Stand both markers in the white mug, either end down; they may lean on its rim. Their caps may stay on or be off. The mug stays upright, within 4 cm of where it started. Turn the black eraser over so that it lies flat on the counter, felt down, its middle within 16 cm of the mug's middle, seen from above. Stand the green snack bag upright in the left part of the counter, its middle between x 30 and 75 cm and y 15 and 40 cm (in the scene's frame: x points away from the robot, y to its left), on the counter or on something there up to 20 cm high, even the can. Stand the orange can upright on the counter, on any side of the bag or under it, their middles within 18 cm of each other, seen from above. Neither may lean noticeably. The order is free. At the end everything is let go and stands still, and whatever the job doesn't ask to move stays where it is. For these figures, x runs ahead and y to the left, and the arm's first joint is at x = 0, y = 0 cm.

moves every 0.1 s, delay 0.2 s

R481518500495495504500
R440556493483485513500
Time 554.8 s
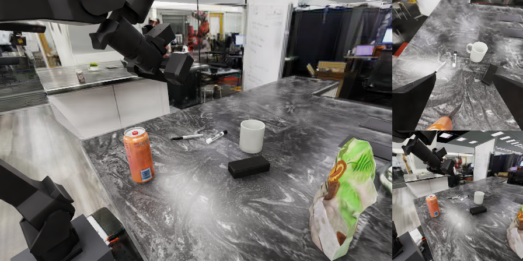C527 R489535378550564558575500434086

R409583479473478518500
R422569474476480514500
R464531484489491506500
R494505496
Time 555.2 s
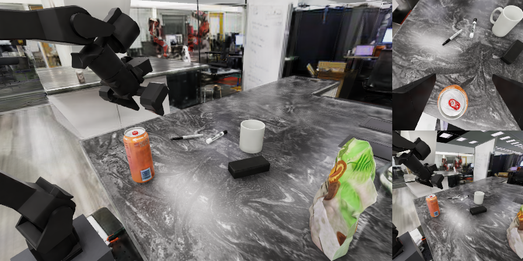C527 R461559371523586545589499455086

R501498500
hold
hold
hold
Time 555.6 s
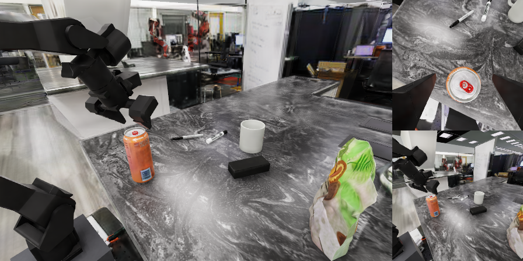C527 R459560370522587544590499456086

R500505497
R498510495
R499509496
R499509498
R499511498
R500509498
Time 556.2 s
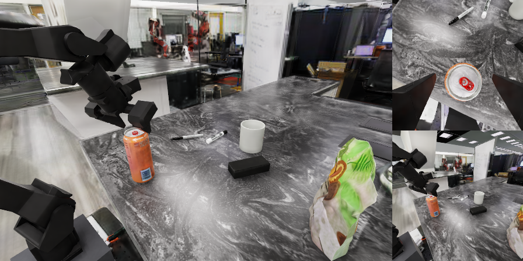C527 R459563368523587544590499455086

R500508499
R500510500
R500510499
R500508500
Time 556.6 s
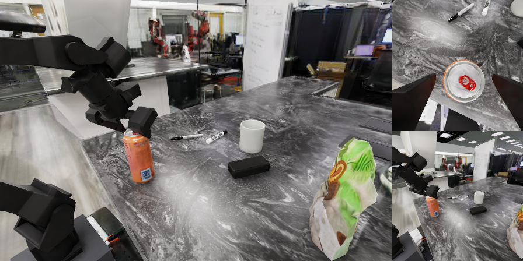C527 R459568368523587544589499455086

R500509500
R500509500
R500507500
R500503500500500501466
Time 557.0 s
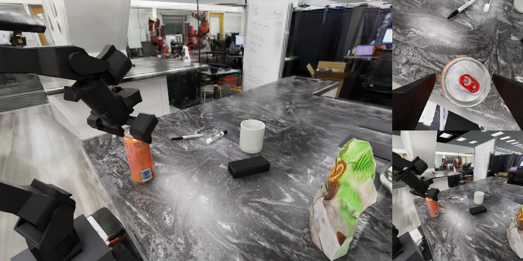C527 R459571367523587544589499455086

R500501500500500501466
R500500500500500500480
R500500500500500500490
R500500500500500500491
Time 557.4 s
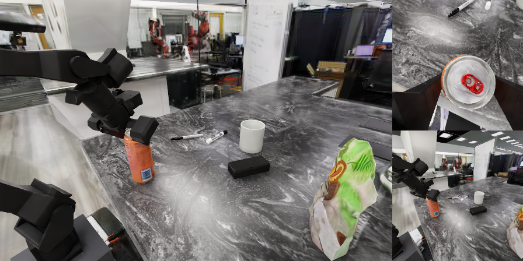C527 R458572367522587544589500455062

R500500500500500500491
R500494500
R500488499
R500489500
R500487501
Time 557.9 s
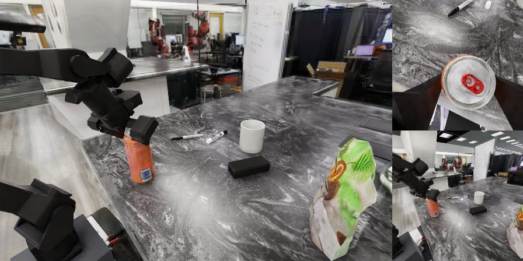C527 R458570367521588543589500455062

R500486501
R501487501
R501494501
R500498501
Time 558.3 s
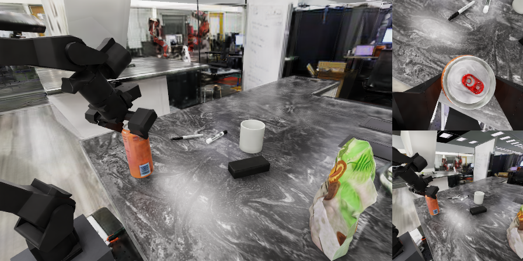C527 R458566367522587543589500455062

hold
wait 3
R498498506500498500490
R490495522500492500490
R477492543500485499490
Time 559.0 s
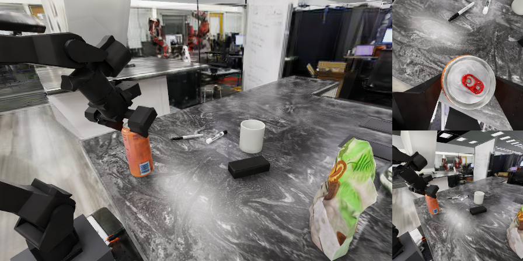C527 R458566368522587544590500456062

R462492559500479499490
R447495567501475500490
R436499565501474501490
R432503556500476500490
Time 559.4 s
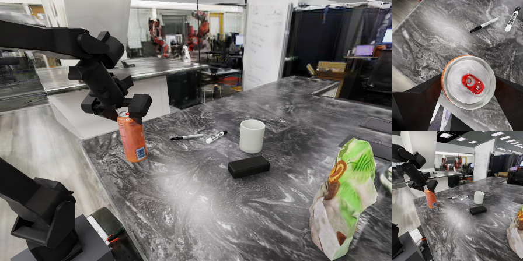C527 R445564389510587547598499481062

R439505542500481500490
R458504525500488500490
R483502510500496500490
R497500502
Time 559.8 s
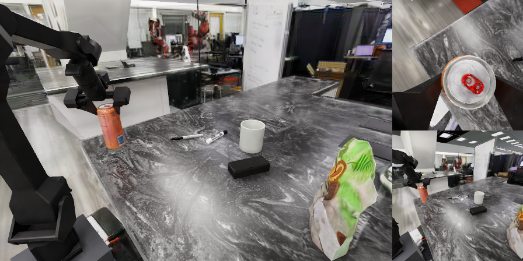C527 R421566406496588548600500509062

hold
hold
hold
hold
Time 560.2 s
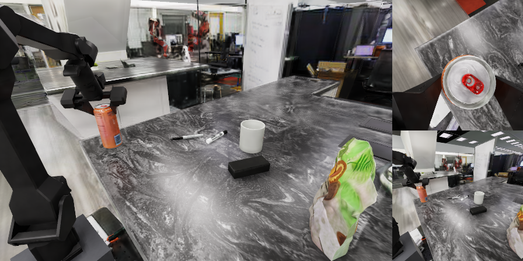C527 R420566407496588548600500510062

R500506500
R500511501
R500515500
R500512500
R500508500
R500505500
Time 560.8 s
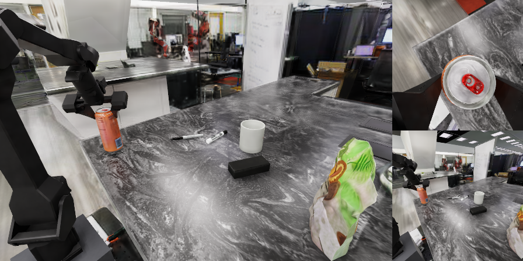C527 R420570407496588548600500510062

R500503500500500500525
R500501500500500500525
R500500500500500500517
R500502500
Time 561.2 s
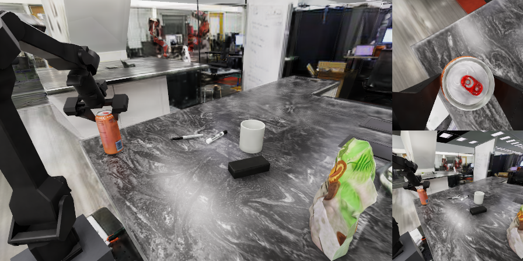C527 R420571407496587549600500509088

hold
hold
hold
hold
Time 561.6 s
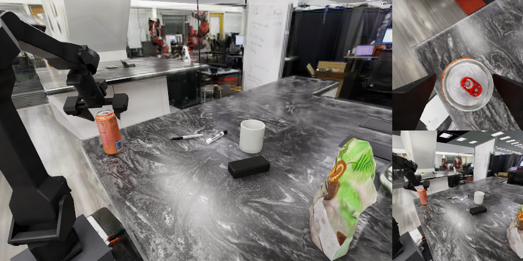C527 R420571407496587549600500509085

R500495500
R500488500
R500485500
R500486501
R500486503
R500487503
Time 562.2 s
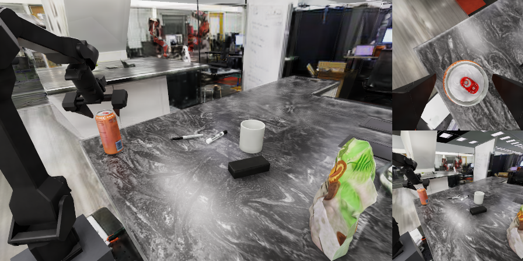C527 R420567407496587549600500509085

R499488505
R499488508
R499489508
R500495506
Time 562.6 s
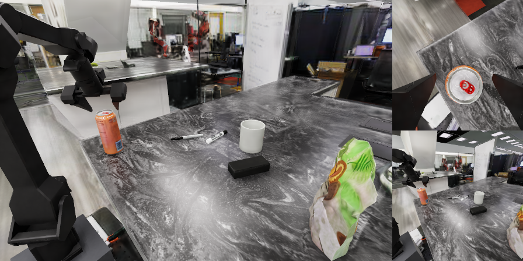C527 R420562409496587549600500509085

R500498505
R500498505
R499498504
R499499504
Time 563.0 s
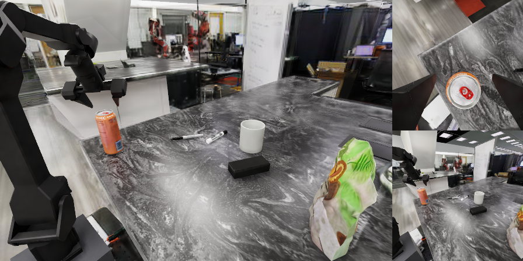C527 R420560412496587549600500509085

R500499504
R500498505
R500498505
R499499504
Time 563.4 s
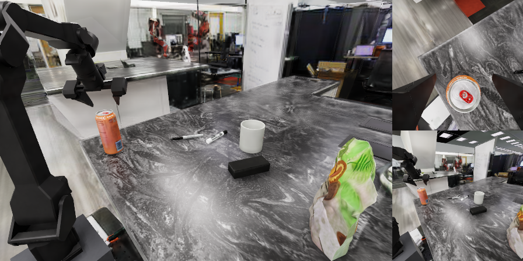C527 R420560414496587549600500509085

R499500502
hold
hold
hold
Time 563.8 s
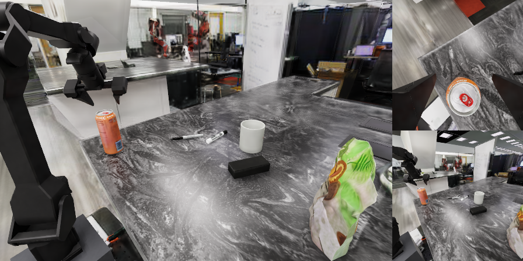C527 R419560414496587549600500509085

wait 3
R505501503500502501500
R517506510499509503500
R534512520498519506500
R551519527498529509500
R567525529498536512500
R580531528498540513500
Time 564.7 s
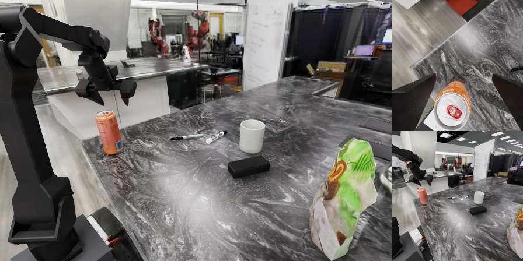C527 R432564421501588547599506485085

R589535522499543514500
R593539513500544514500
R592540504501542513500
R585538497502538512500
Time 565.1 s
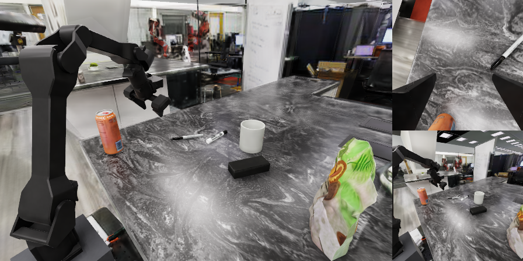C527 R461577429511590542576519438085

R574534491502533510500
R556527490501525507500
R533516493501515504500
R513506497501506501500
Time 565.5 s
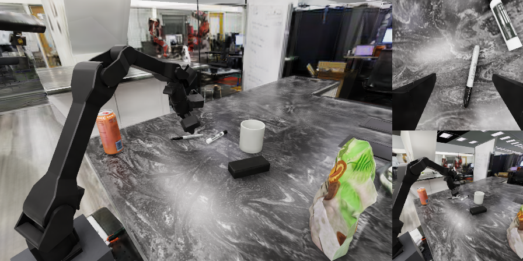C527 R496593427519592535528529409085

hold
hold
hold
hold
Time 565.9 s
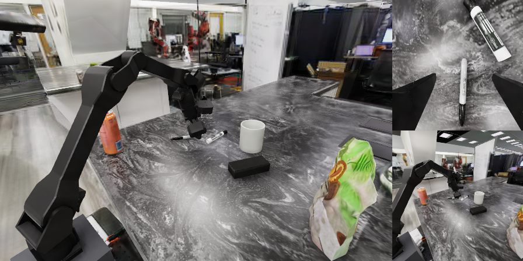C527 R499595426519592534523530407085

R500505502496500502460
R500510504493500504460
R501513505492500505465
R502513503492500504486
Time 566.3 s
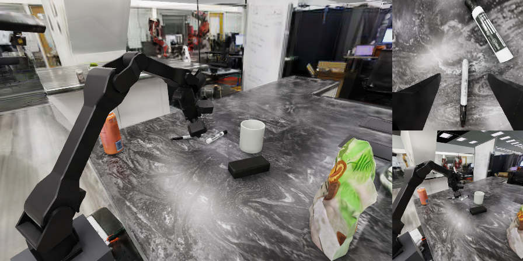C527 R499596427517594530523526406050

R501509502495500503496
R500506501498500501492
R500504501500500500492
R501504501
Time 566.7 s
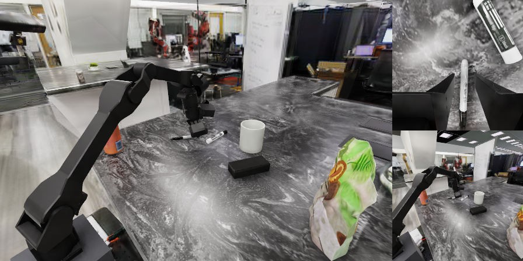C527 R499600428513596523522520405026

R501503500500500500480
R500501500500500500489
R500500500500500500494
hold
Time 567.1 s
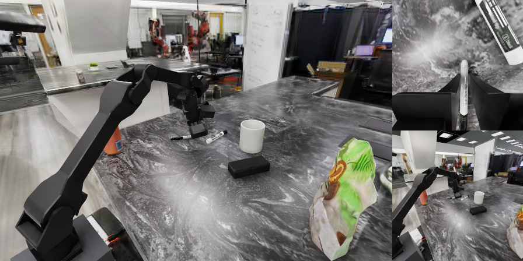C527 R499601428513596524522520405010

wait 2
R498496497501500496500
R496491494502499493500
R496489492502498491500
R497490493502498493500
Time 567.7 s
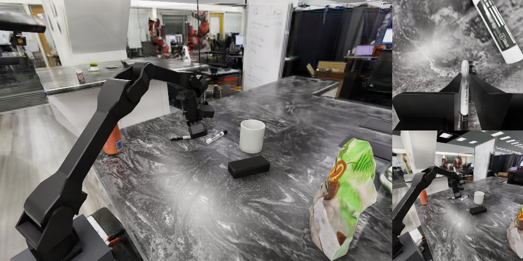C527 R499600427516596524523520405008

R496491493502498493500
R496489492503499492500
R496487492503499491500
R497490493502499493500
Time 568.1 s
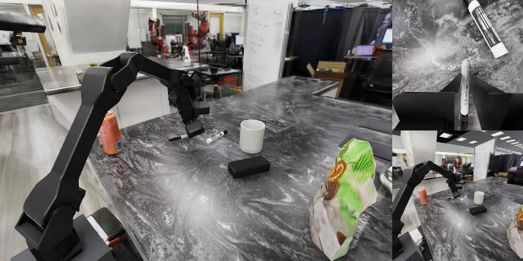C527 R497596424525593528527521406008

R496490494502498493500
R496490493502498492500
R496488492503498491500
R497490493502499492500
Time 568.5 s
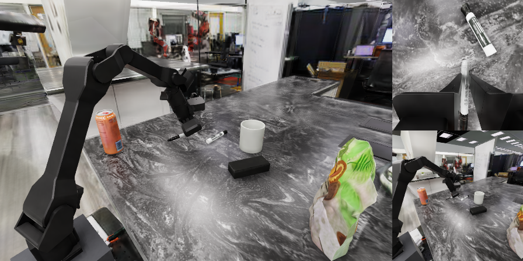C527 R496592422534589532532521408008

R499494496501500496500
hold
hold
hold
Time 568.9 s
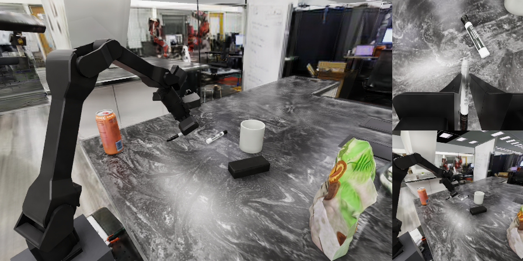C527 R494588420541585534535520409008

hold
R505498501501499498500
R518490505505497495500
R538479508509495490500
R556466508512494485500
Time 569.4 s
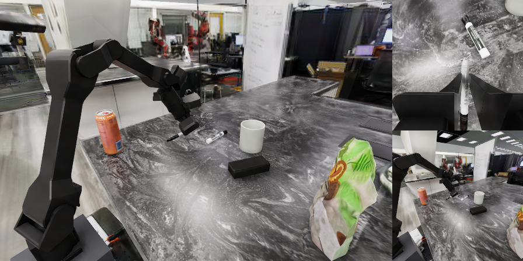C527 R497587420542583537537521410008

R568455504513493478500
R575446496512494473500
R576439487510495469500
R572436478508496468500
